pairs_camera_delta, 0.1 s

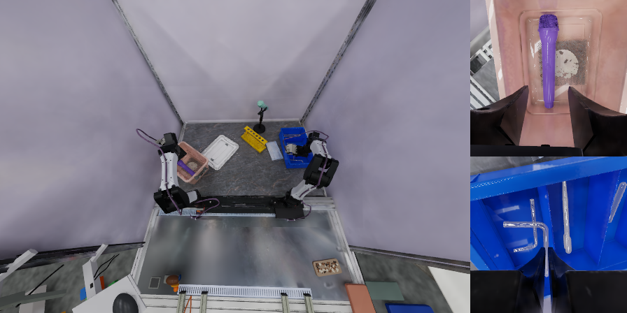R 473 -10 980, -16 23 96, 10 -96 25, 5. L -376 12 876, -41 10 91, 64 -68 36, 50. Camera 955, -4 -49 -87

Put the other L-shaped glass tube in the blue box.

R: position x=+1 y=+18 z=+21 rotation rx=-1.7 ry=-1.0 rz=+1.3 grip=-5 | L: grip=-1
